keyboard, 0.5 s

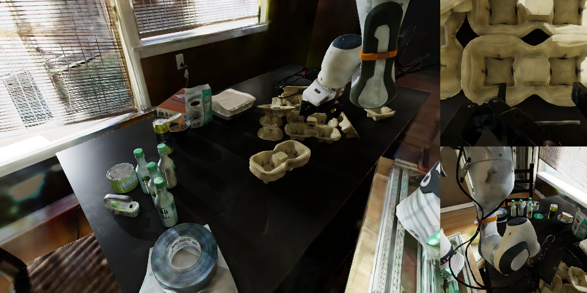R 362 435 758, 8 92 39, 98 1 -22, 74. Camera 540, -2 58 81, 100 4 0

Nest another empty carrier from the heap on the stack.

> d5 f43 w19 x1
